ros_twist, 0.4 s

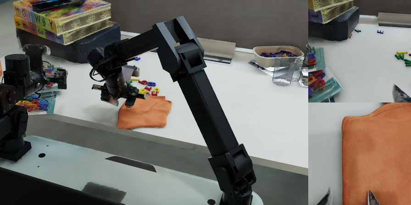R 305 108 19, 49 5 -87, 2 -100 -4, 37. L 241 311 130, 98 6 -19, 6 -100 3, 88. Camera -676 -330 673, 81 28 -52, 32 -95 1

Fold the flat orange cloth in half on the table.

right_twist: {linear: {x: 0.000, y: 0.000, z: 0.001}, angular: {x: 0.00, y: 0.02, z: -0.01}}
right_gripper: {position: 0.000}
left_twist: {linear: {x: 0.000, y: 0.000, z: 0.000}, angular: {x: 0.00, y: 0.00, z: 0.00}}
left_gripper: {position: 0.088}
